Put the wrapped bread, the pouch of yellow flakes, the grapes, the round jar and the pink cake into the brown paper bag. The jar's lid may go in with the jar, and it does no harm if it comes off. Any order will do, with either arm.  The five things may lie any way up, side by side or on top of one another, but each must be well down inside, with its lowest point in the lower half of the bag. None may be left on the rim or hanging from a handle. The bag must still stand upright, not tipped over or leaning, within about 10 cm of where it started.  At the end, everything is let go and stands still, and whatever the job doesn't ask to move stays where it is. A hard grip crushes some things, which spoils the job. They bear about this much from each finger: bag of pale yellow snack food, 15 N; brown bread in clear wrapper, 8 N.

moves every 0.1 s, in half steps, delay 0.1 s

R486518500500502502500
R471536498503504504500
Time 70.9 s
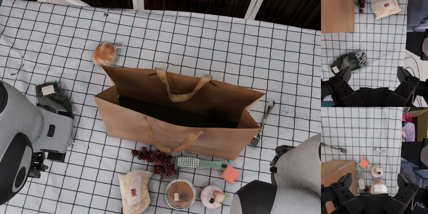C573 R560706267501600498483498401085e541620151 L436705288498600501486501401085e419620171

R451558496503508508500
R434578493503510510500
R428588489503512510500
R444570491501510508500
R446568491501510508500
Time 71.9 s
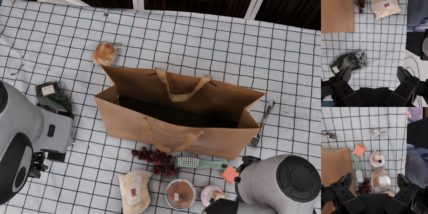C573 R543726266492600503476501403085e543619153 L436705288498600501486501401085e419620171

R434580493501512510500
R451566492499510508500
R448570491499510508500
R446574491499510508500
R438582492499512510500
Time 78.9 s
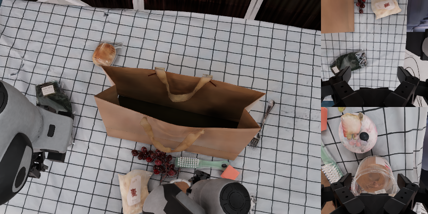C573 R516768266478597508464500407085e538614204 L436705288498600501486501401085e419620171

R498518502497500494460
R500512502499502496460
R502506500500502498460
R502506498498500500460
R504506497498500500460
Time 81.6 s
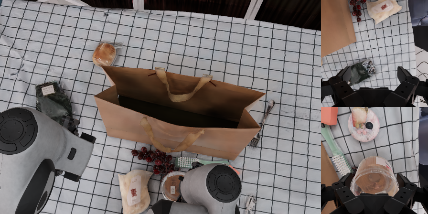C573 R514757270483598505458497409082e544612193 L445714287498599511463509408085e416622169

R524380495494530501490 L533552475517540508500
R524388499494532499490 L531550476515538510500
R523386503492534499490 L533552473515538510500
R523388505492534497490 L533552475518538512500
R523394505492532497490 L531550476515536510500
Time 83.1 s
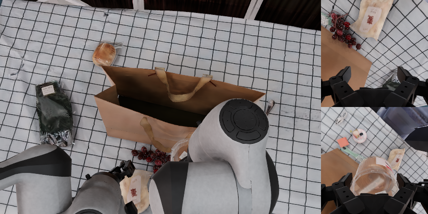C573 R517705280488599497412488454082e543614166 L466740278497591540412517456085e376627207

R524420529489540493490 L532560486517534522500
R526428545487544492490 L542578480518538528500
R528432559485546492490 L549592471520540532500e717412566
R530448571483546492490 L548598465525536533500
R531460579483546492490 L548598467531532532500
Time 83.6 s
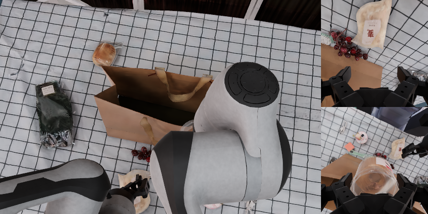C573 R521692288492600496402491481082e541613172 L473749274498586552403510478085e391620217

R524474559485534494490 L538576481526522525500
R524484561487532494490 L532572480527516521500
R524488557487530494490 L524564483526512515500
R523486551489528493490 L520556481526508511500
R522486545491524493490 L513540490519506510500
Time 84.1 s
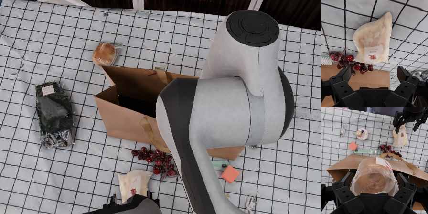C573 R524692302495599490400495507082e542612190 L479761267494576565400501490085e425613220

R521486538491520495490 L510524501515504506500
R520484528493516495490 L507512509511502505500
R519482520494512497490 L504504512506500501500
R518480512496510497490 L503500510
R517478506496508497490 L501500508
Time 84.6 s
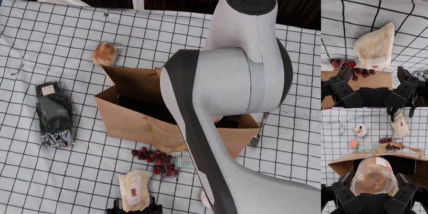C573 R526694312496599488402498520082e544613202 L480765266493572569400498492085e439614218

R516478502496506497490 L499502506
R516478502496506497490 L499502504
R514480502496506499490 L500504502
R514480500496504499490 L500504500
R513478494
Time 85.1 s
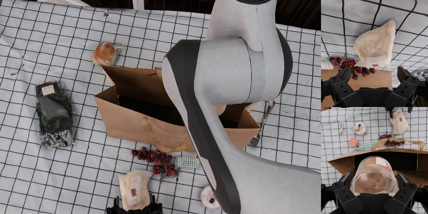C573 R527695315496599487403500525081e544614205 L480765266493571570400498492085e440614217

R513476488
R512474484
R512472482
R512474484
R508480487
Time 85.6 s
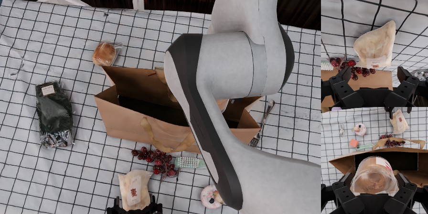C573 R528694316496599485403500526081e545614207 L480765266493571570400498492085e441614217

R507488489
R503496490
R501500492
R501504494
R501508496
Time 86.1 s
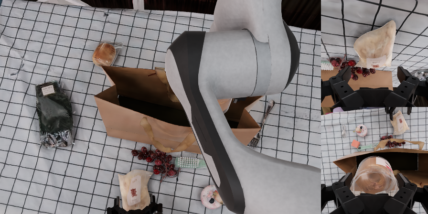C573 R529691315497599486403501526081e545614206 L480765267493571570400498492085e441614217

R501508496
R502506498
hold
hold
R501498504
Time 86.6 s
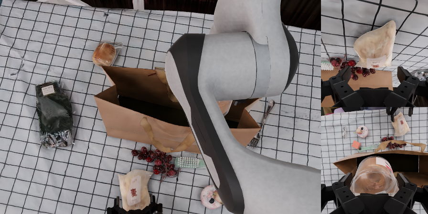C573 R529692314497599485403501525081e545614205 L480765267493571570400498492085e441614217

hold
hold
hold
hold
hold
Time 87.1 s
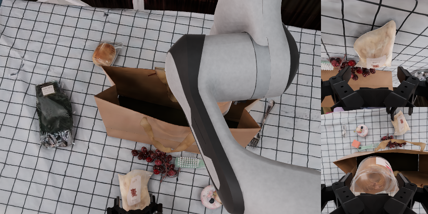C573 R529692314497599486403501525081e544614205 L480765267493571570400498492085e441614217

R500516500 L500506500
R500532500 L500512500
R500560498500502500490 L500524498
R500582498 L498536498
R500572498 L498534500
R500578498498504500490 L500540502
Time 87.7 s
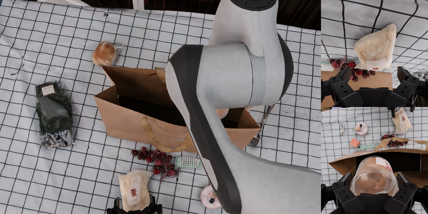C573 R529700314497599487403501526081e544614205 L480767266494571570400500492085e443614217

R498584502 L504544501
R497568506 L506538501
R497578506 L506538499
R497586508496504499490 L508536499
R497570508 L508530499
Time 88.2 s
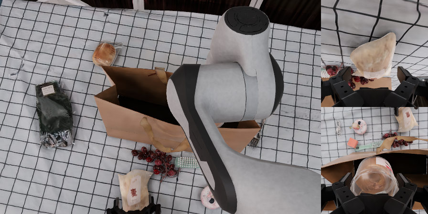C573 R530714313497599487404500526081e545614207 L479773266493571570400499492085e453617215

R497580508496506499490 L508528499
R497586508496506499490 L508528499
R497568508496506499490 L506524499
R497578506494506499490 L506526499
R499584506494506499490 L506528499
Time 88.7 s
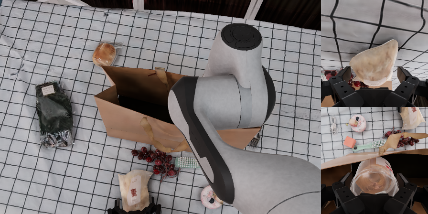C573 R530726312496599486404500526081e546615212 L479775266493571570400499492085e459619214

R499568508496506499490 L506524499
R499574506494506499490 L506520499
R499572506494506497490 L506516497
R499568508496506497490 L506514497
R499564508496506497490 L504510497
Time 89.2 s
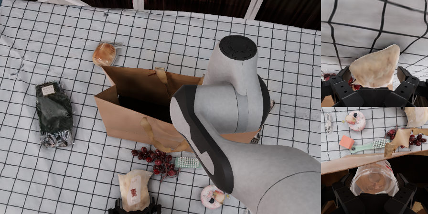C573 R531738311496599484404500527081e547617217 L480778266493571570400499492085e463621213

R497558508496506497490 L502508500
R497550506496506497490
R495542507496506499490
R495536507496506499490e488514530
R495534507496506497490e486514528
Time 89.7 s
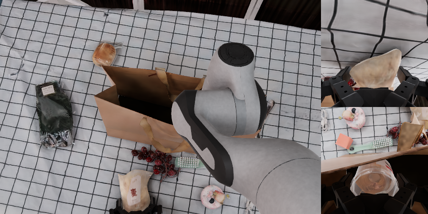C573 R532746311496598482404501527081e548619222 L480779266493571570400498492085e465623212

R493532507498504498490
R487532508
R487532506
R489528506496506501490
R489522506496506501490
